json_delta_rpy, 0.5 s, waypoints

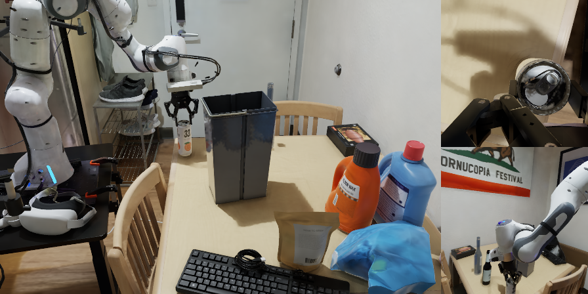R 512 103 146, 1 -24 -97, -100 -3 0, 54. Camera 356 -1301 850, 19 84 -50, 98 -22 -1

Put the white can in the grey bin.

{"arm": {"position": {"x": 4.3, "y": -18.2, "z": 190.4}, "rotation": {"roll": -0.6, "pitch": -1.8, "yaw": 0.5}}}
